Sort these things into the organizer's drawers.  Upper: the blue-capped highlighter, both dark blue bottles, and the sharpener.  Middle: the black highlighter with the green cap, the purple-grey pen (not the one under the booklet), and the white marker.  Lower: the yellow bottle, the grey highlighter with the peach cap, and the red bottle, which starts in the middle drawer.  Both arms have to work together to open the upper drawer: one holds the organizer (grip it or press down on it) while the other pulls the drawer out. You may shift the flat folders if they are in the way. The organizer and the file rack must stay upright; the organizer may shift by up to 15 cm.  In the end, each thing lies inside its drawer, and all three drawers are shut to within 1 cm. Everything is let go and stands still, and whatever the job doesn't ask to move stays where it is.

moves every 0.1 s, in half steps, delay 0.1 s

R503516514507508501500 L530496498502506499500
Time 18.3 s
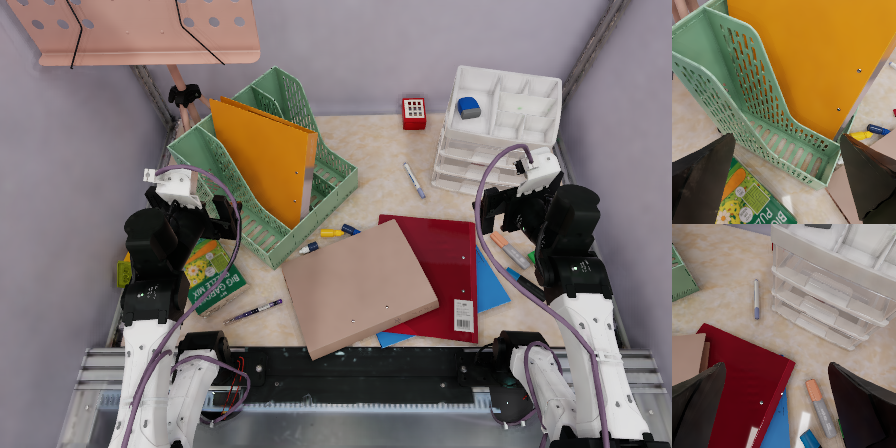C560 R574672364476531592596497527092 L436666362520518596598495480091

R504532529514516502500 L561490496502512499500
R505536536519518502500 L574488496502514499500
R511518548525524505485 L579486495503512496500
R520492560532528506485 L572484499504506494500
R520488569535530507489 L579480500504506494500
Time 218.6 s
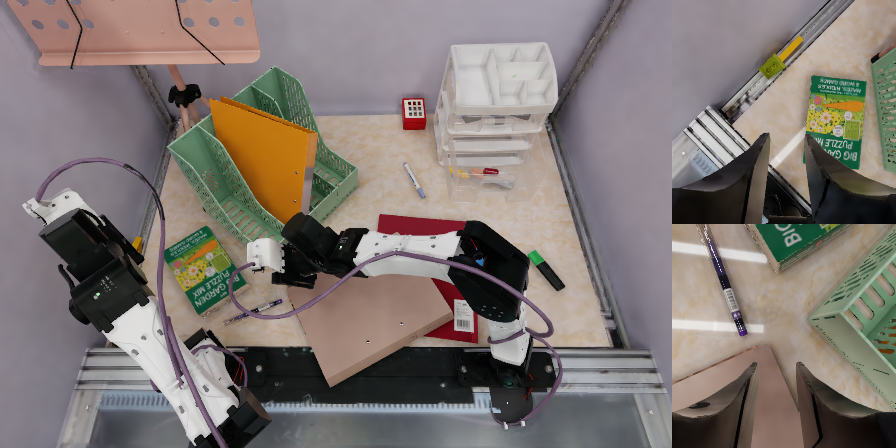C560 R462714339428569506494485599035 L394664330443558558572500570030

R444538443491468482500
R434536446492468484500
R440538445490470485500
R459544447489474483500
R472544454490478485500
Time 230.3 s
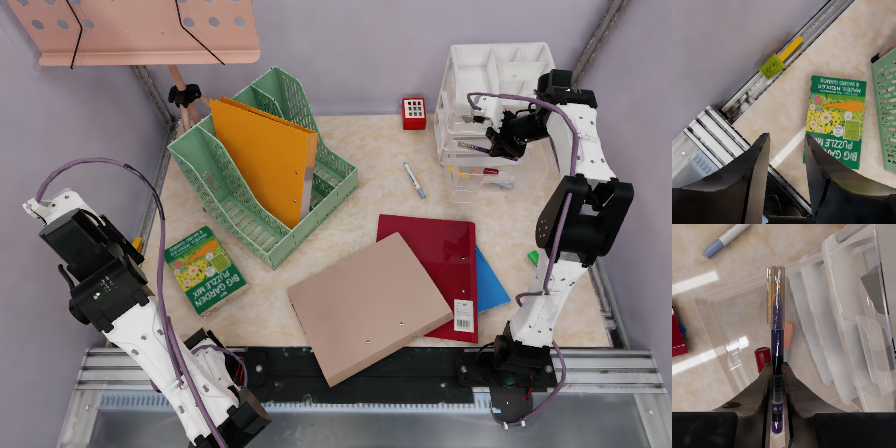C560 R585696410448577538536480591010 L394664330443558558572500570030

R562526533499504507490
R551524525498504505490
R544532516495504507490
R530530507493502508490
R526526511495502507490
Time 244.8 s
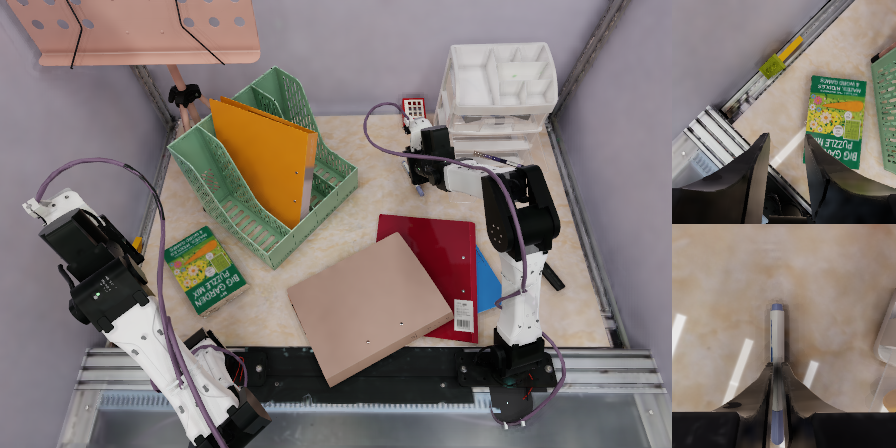C560 R544730422475568570594500533009 L394664330443558558572500570030

R499518489495500498491
R500500500500500500491
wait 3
R500490500503500501491
R500480500
R500464500507500501491
R500450500510500502491
R500450500510500502491
R500450500510500502491
R500450500510500502491
R500450500508500503491
R500452500508500503491
R501458502508500503491
R499474503506500504491
R500496500
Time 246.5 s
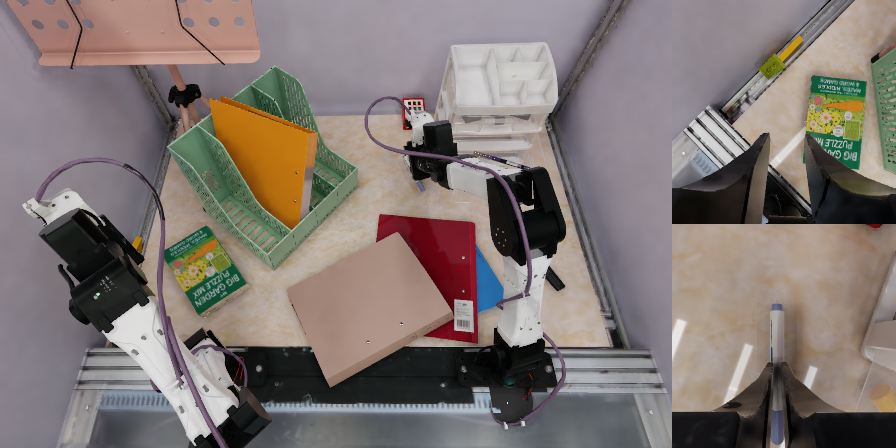C560 R544723423475565572594500533009 L394664330443558558572500570030

R499510498
R500510500
R500506504
R500504504
R500504504
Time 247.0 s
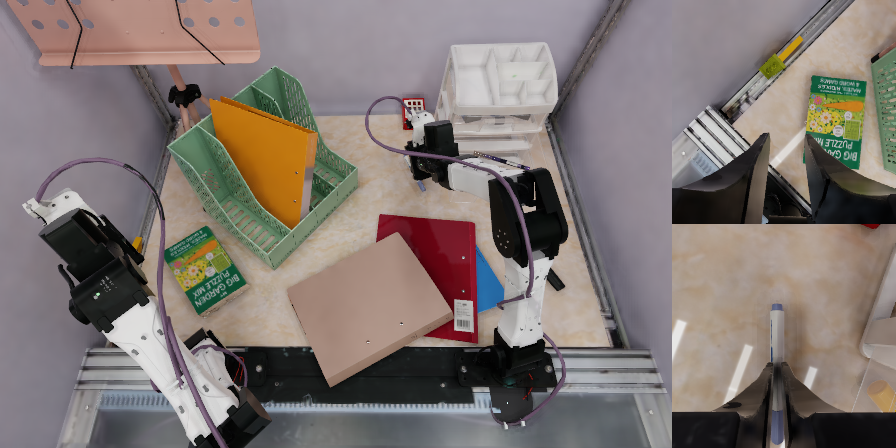C560 R544723422475565572594500533009 L394664330443558558572500570030

R500504504
R501506502
R501508502
R501508502
R502508499
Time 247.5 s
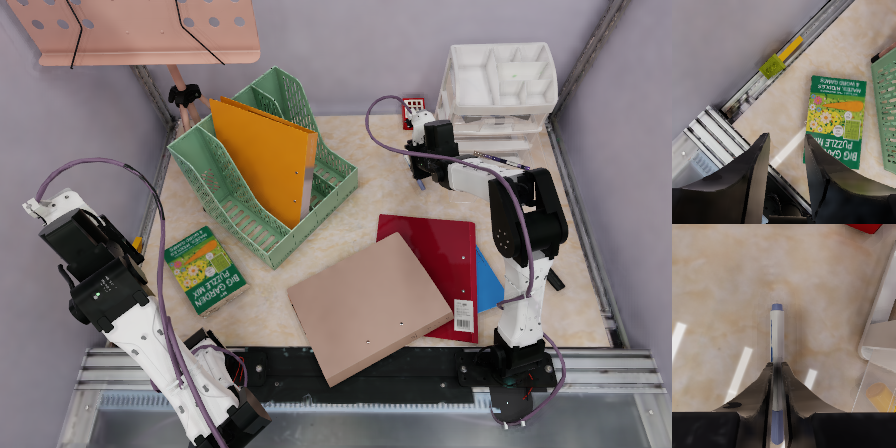C560 R544723423475564573594500533009 L394664330443558558572500570030

R502508499
R500508500
R500508500
R500506500
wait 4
R493456495504498498491
R486416491506494495491
R487372484505490493491
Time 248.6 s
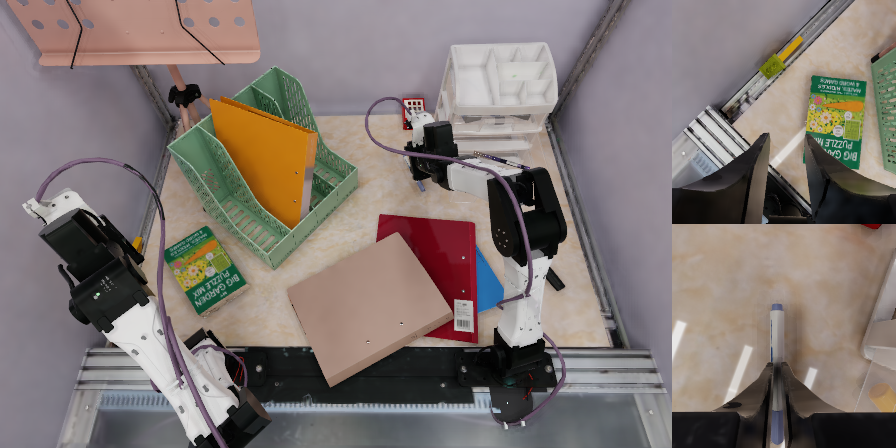C560 R544724422475565572594500533009 L394664330443558558572500570030

R485324483509484491491
R487334493512486494491
R515336486510484493491
R543360471500482491491
R579382457492476488491
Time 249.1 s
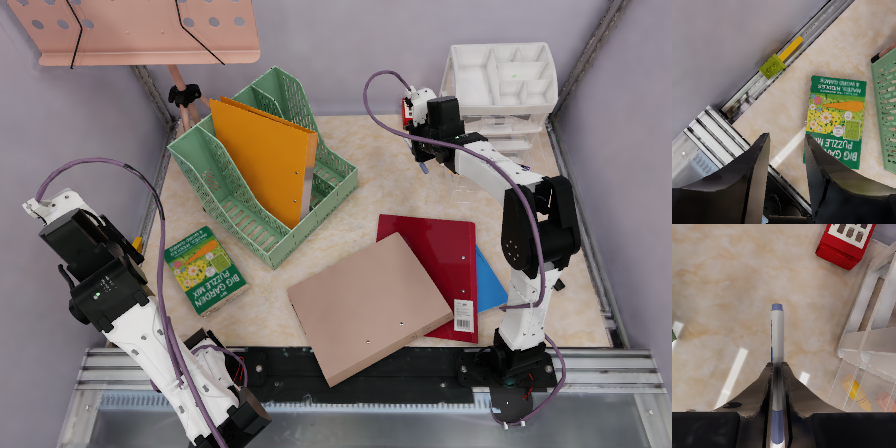C560 R543703421473563573592496538009 L394664330443558558572500570030

R606382452493472490491
R617404451495470491491
R602430450496468493491
R584454450497464495491
R546466458498468496491
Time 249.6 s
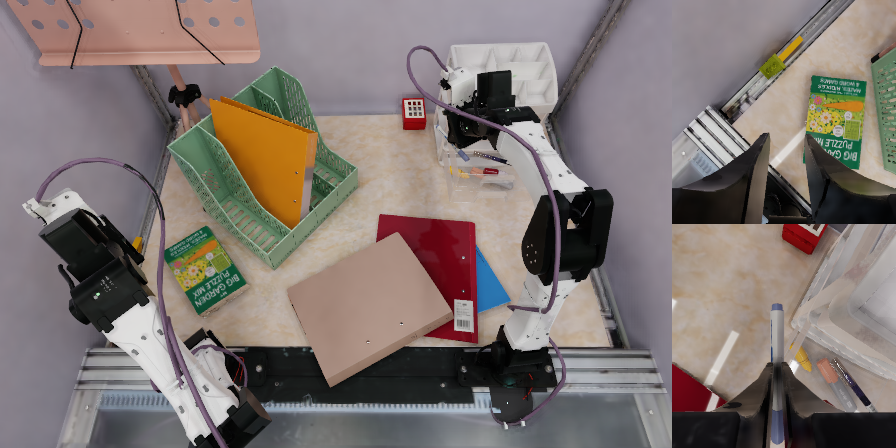C560 R563690417469568567588494547009 L394664330443558558572500570030

R546470467502470499491
R553468477506470499491
R570470479509470500491
R560470485509476500491
R554484492509476500491
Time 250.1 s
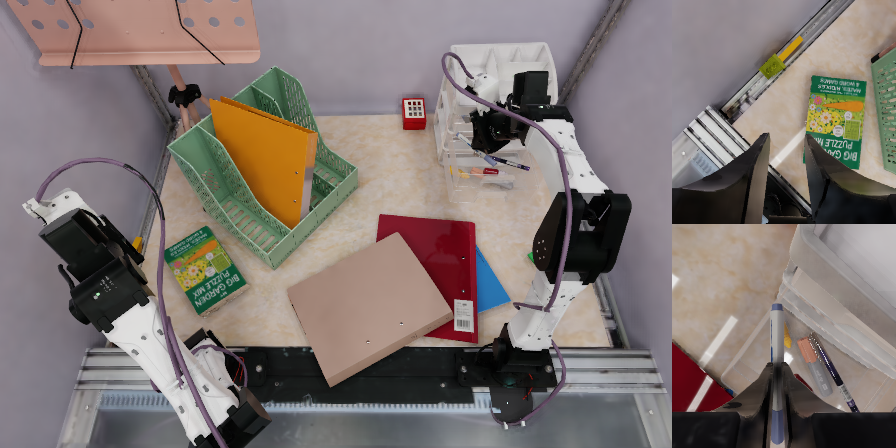C560 R577691413463570561582494557009 L394664330443558558572500570030

R548498498508472503491
R558510504506470504491
R549512504504476503491
R550520506504478503491
R540520508505476504491
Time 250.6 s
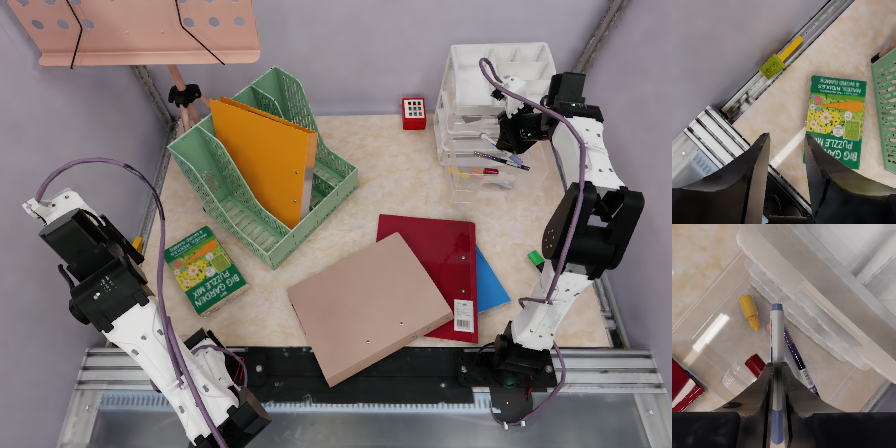C560 R591694415459569560577491563009 L394664330443558558572500570030

R541518515505474506491
R543526514504478507491
R535530507500482509491
R513520500500484509491
R496514497498486510491
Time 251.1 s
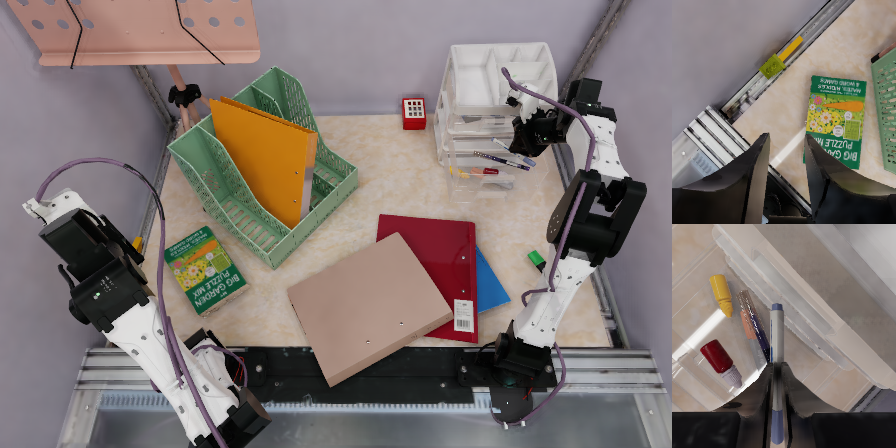C560 R601702418454568556572491569009 L394664330443558558572500570030

R490508494498488510491
R490508494497490508491
R492506493497492508491
R492506493496494509491
R492504493496494509491
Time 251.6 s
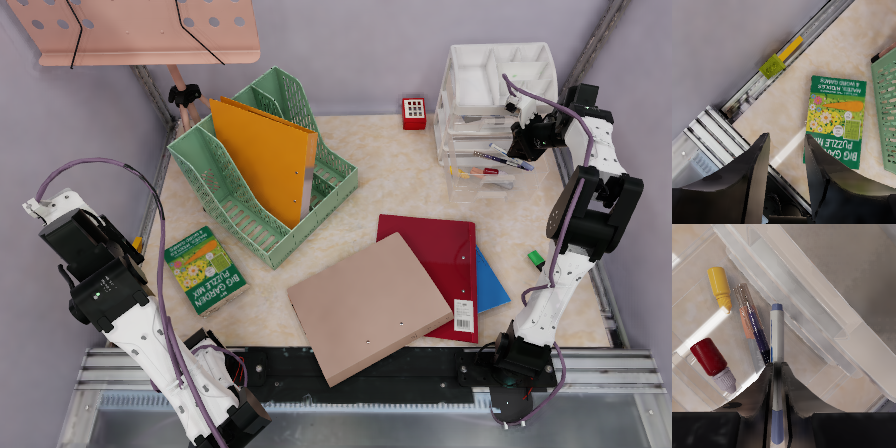C560 R601706419451569554570494571009 L394664330443558558572500570030

R492506493496494509491
R492506493496494509491
R492500493497494508491
R491498491497494508491
R491498491497494508491
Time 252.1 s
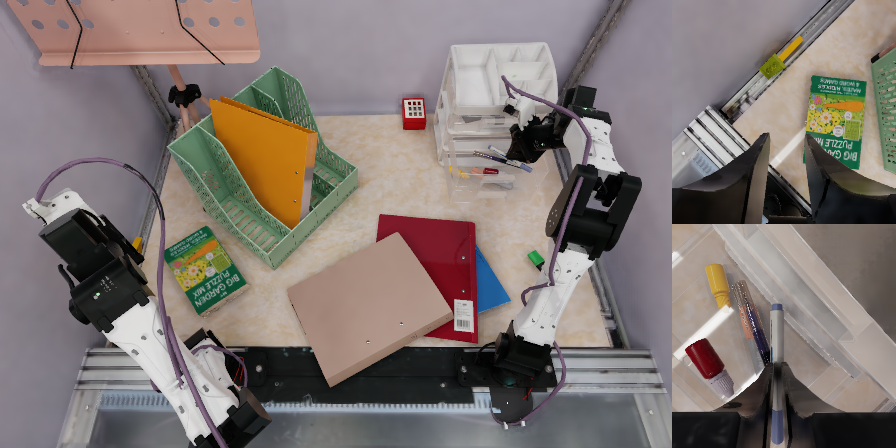C560 R601708419451569552569495572009 L394664330443558558572500570030

R491498491497494508491
R491498491497496508491
R491496491497496508491
R493498490497496508491
R494498492496496506491
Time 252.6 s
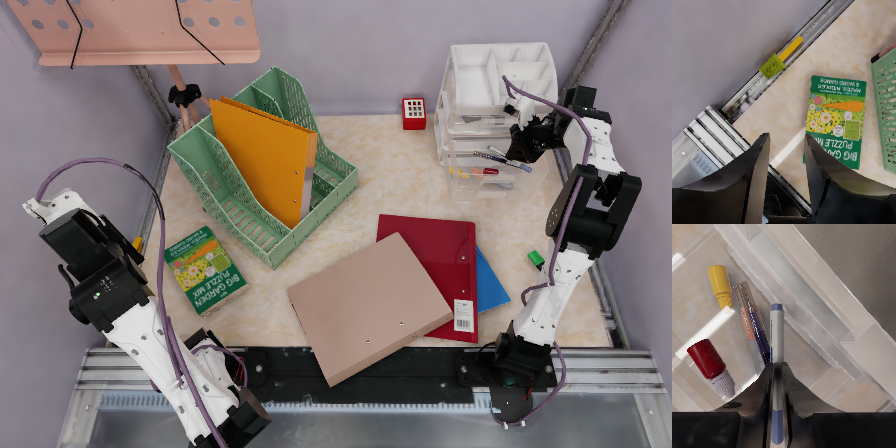C560 R600708419449569552569496572009 L394664330443558558572500570030

R496498493
R498498496
hold
hold
hold
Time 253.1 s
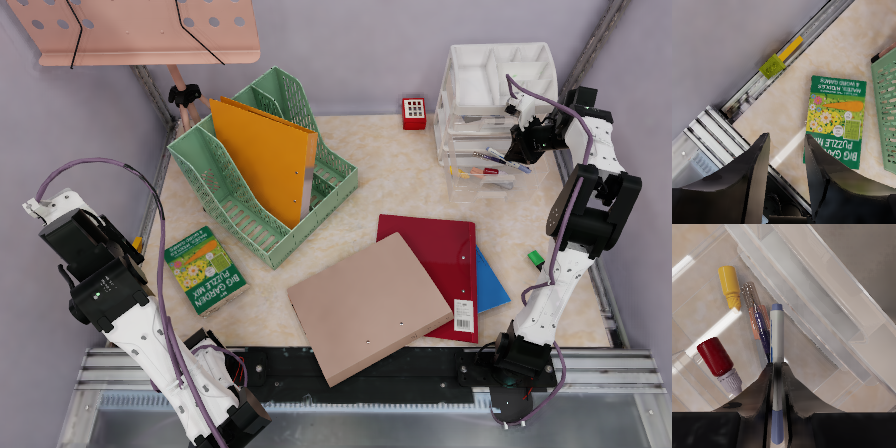C560 R599708418446568550568499574009 L394664330443558558572500570030

hold
hold
R503498501502502499514
R503498501502502499513
R503498501502502499512
hold
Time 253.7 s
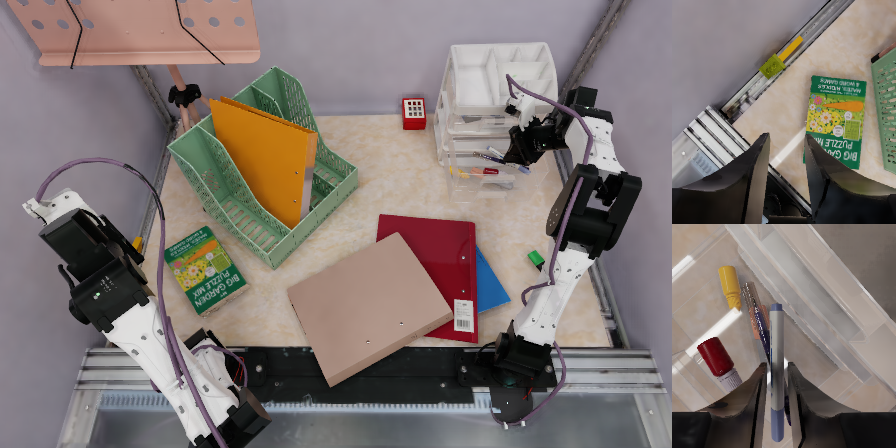C560 R599708417446568550568499574021 L394664330443558558572500570030

hold
hold
hold
hold
hold
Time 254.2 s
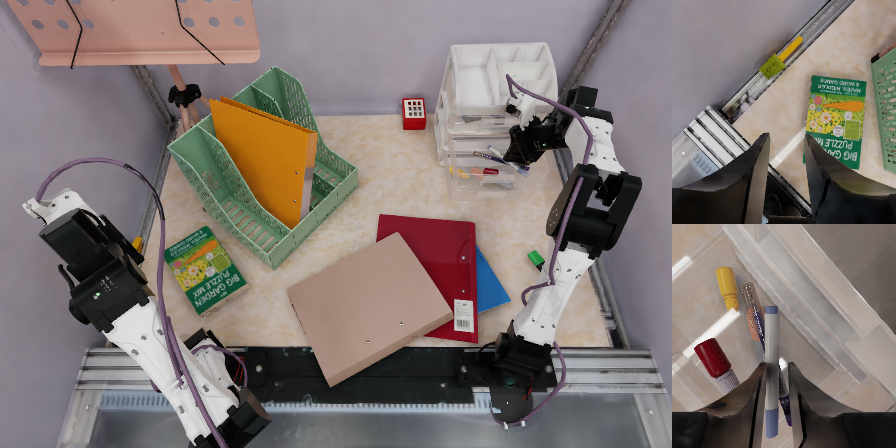C560 R600708418447568551568498574021 L394664330443558558572500570030

R500500496
R499498498
R499494498
R500494500
R500494500
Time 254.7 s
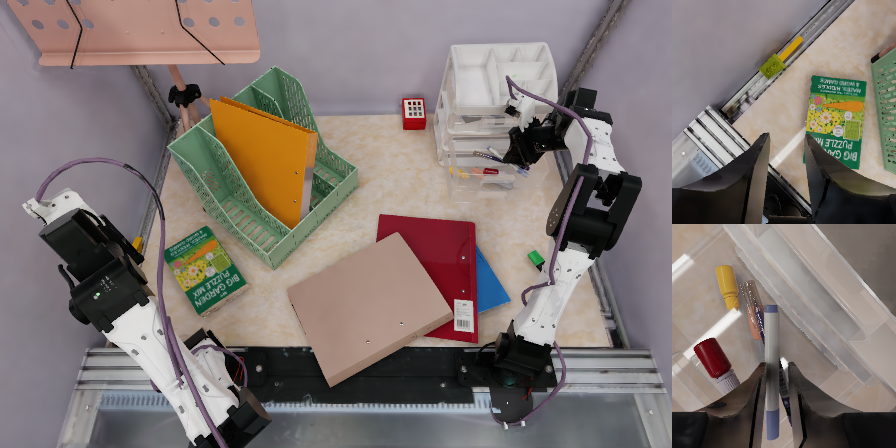C560 R600709418447568550568499573021 L394664330443558558572500570030

R500494500
R500494500
R500494500
R500494500
R500496500
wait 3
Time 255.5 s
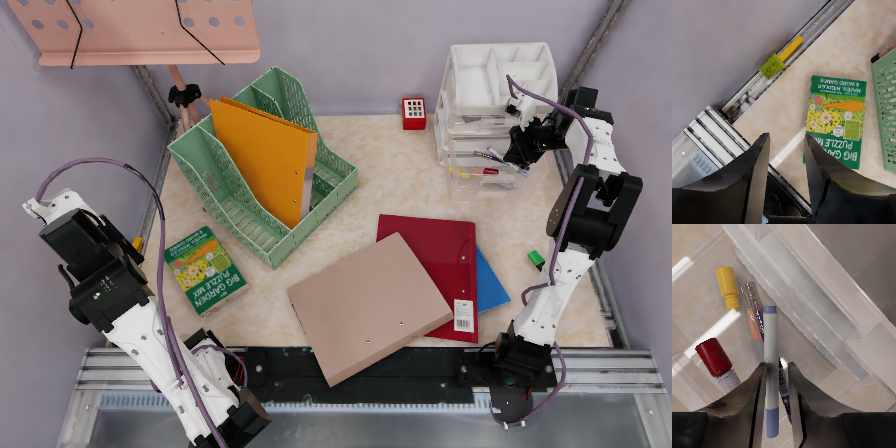C560 R600708418447568551568498573021 L394664330443558558572500570030

hold
hold
hold
hold
hold
hold
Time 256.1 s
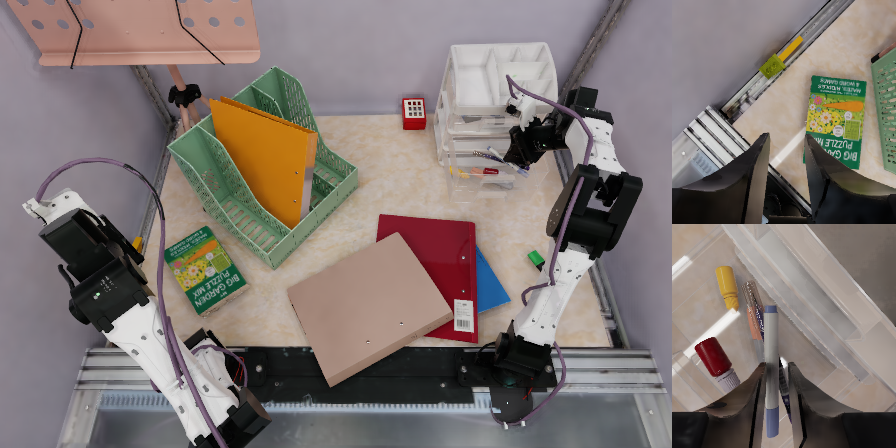C560 R600708418447568551568498573021 L394664330443558558572500570030

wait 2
R502464495504502498500
R504426491507504496500
R510388472507512496500
R518360457507520496500
R526384437505522497511
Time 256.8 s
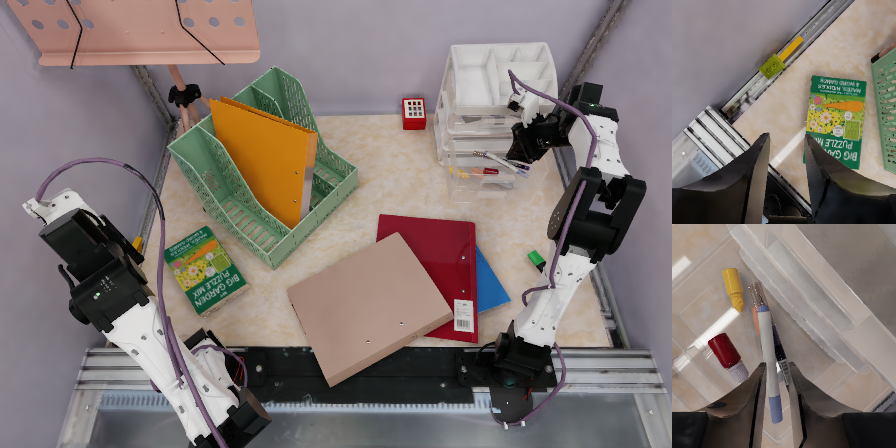C560 R600701415449568553570497572021 L394664330443558558572500570030

R531424421504520498511
R525474426499514498508
R521526424492512502510
R519550432493510499509
R521558426495510498507
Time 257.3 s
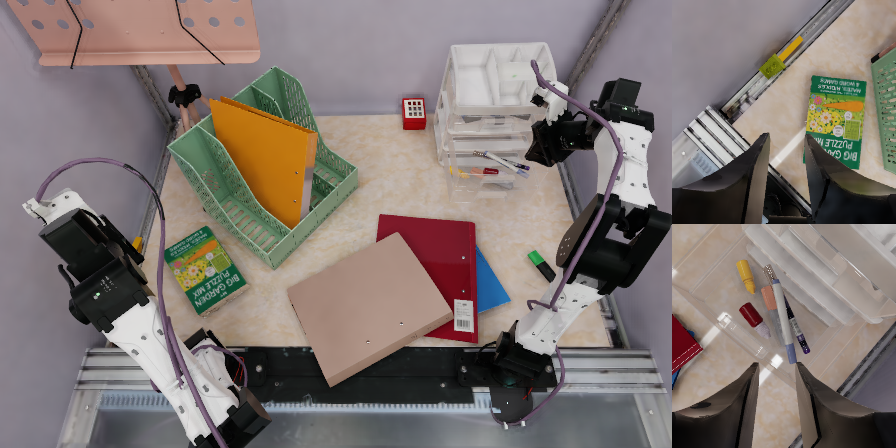C560 R604687401456567560577494564037 L394664330443558558572500570030

R526548428500510496507
R529538433507508492507
R531538437509508491505
R528546436509506491500
R527550439509506491500
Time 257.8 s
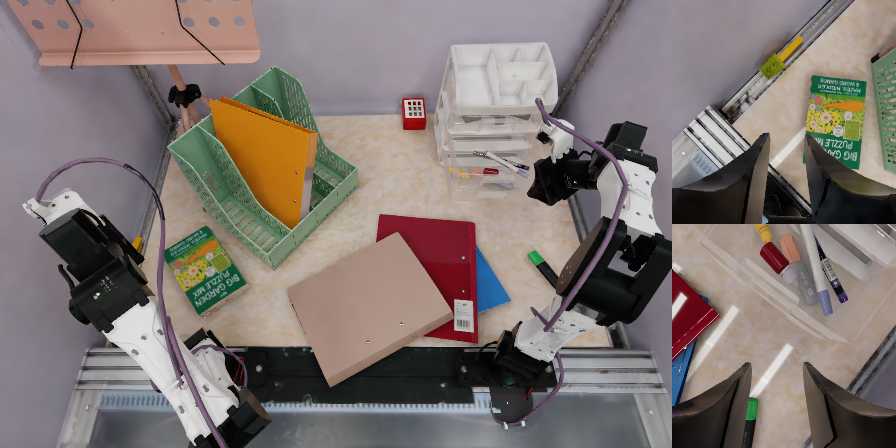C560 R606697384461569560582496558047 L394664330443558558572500570030

R527550439511506490500
R525552440511506490500
R523550441512506489500
R522550442512506489500
R521552444512506489500
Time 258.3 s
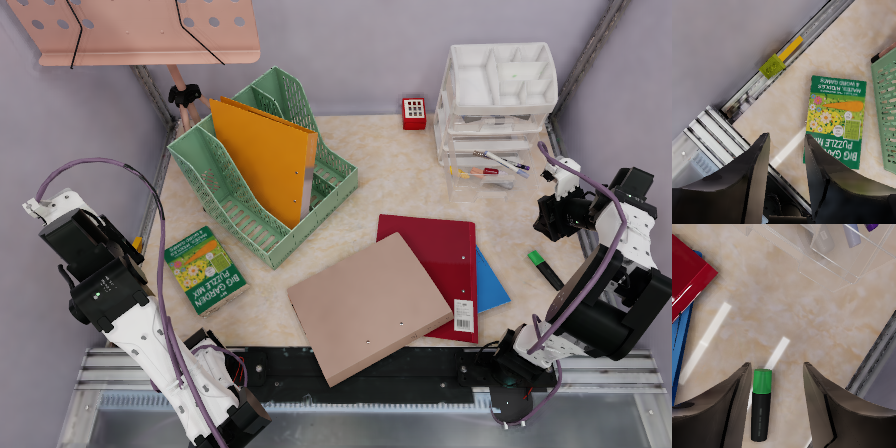C560 R610707368469570564586492551047 L394664330443558558572500570030

R520552447512506489500
R517548455512504492500
R515538468510502493500
R511532481508500498500
R507530487507498501500
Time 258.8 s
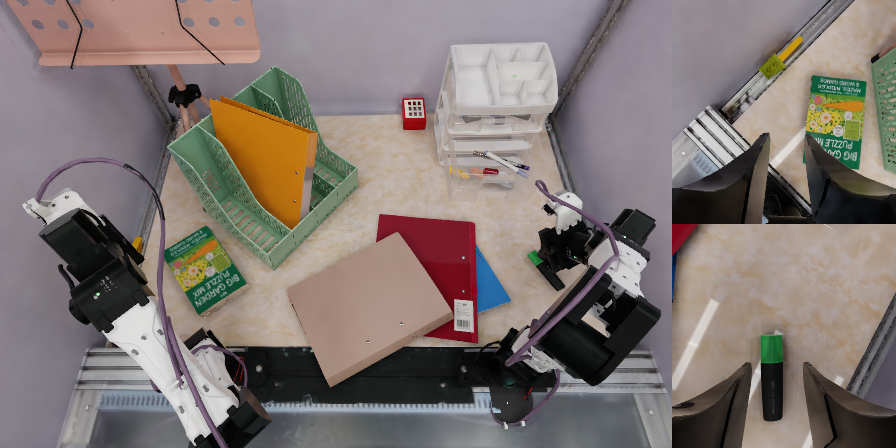C560 R613716356478570568589486543047 L394664330443558558572500570030

R502530490506498504500
R498530492505496504500
R497526495503496505500
R496524497503496505500
R495524496502496508500
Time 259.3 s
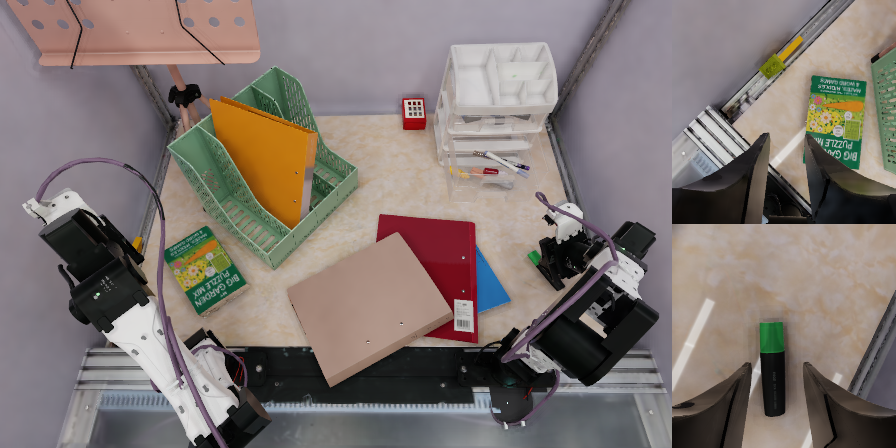C560 R615720353481570569590485541047 L394664330443558558572500570030

R495528494500496509500
R493530495500496509500
R491526496500496509500
R488522499502496508500
R492516502502496508500
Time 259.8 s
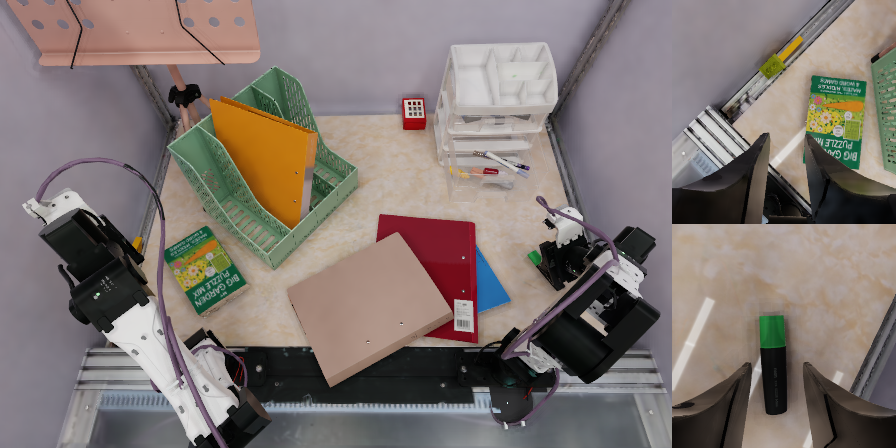C560 R615722352481570568590485540047 L394664330443558558572500570030

R492514502502496508500
R492514502502496508500
R490514503502496508500
R492512502502496508500
R492508502503496505500
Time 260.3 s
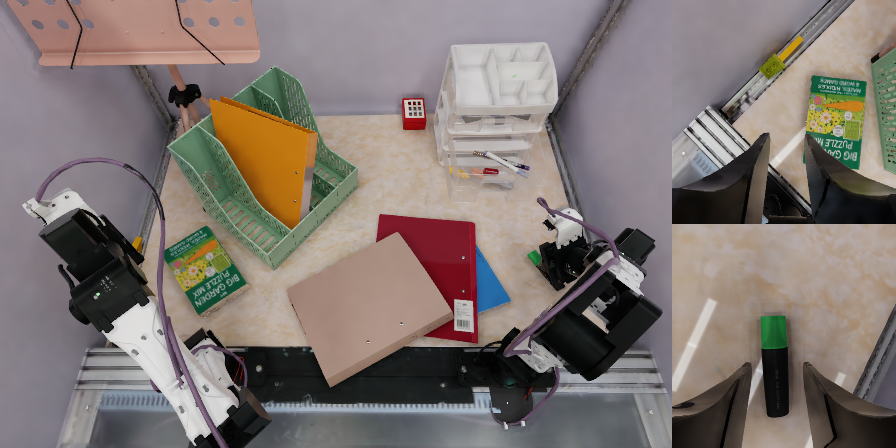C560 R615724352479570568590487541047 L394664330443558558572500570030

R496502502
hold
hold
hold
hold
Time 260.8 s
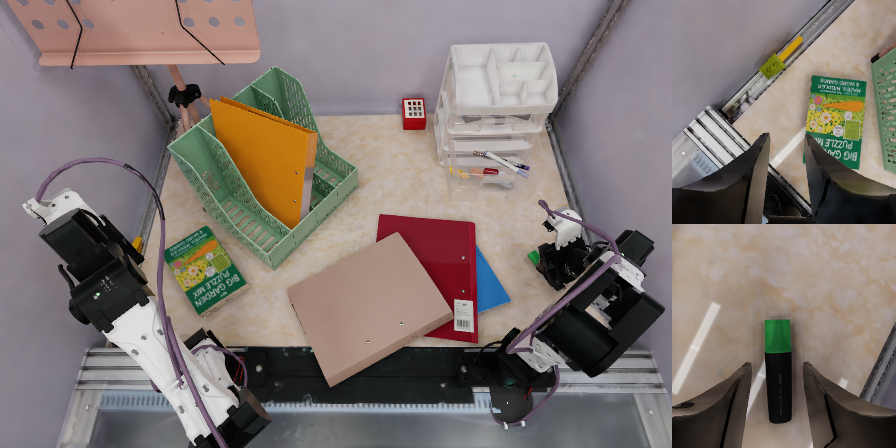C560 R614724352477568569590488542047 L394664330443558558572500570030

hold
R504506498496502502500
R506512499
R509516500494502505500
R510516502494502505500
R508514503494500505500
R510504506
